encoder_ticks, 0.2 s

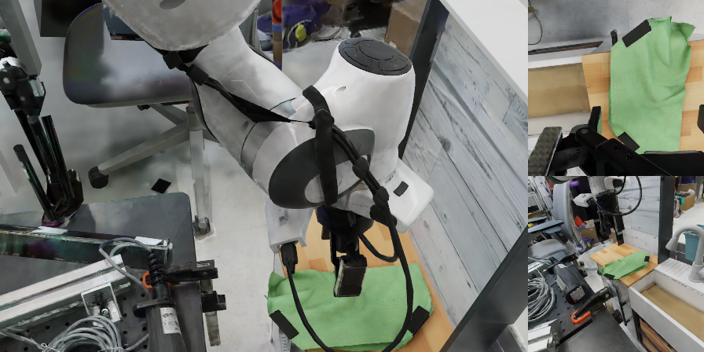R joints -1 28 11 -129 -17 156 27, 516 114 187, 0 -2 -100, 3 100 -2, 88. Camera 366 -267 814, 9 66 -74, 99 -13 0
2039,2369,2178,583,1850,3822,2356,88

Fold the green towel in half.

2031,2375,2184,587,1866,3827,2348,88
